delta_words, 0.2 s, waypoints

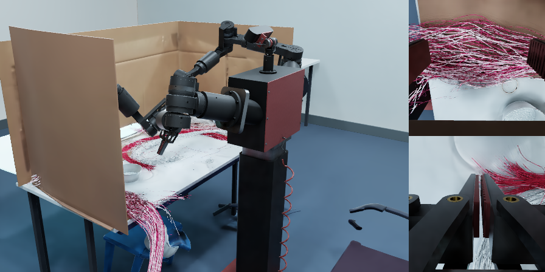R -208 748 1835, -42 90 -14, -73 -24 64, 2. L -388 655 1479, -1 100 -3, -82 1 58, 86. Camera 848, 0 34 94, 100 0 0

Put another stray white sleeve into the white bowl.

R left 58 near 37 tipnear 2 cw 1 tipleft 4 close 2 L right 0
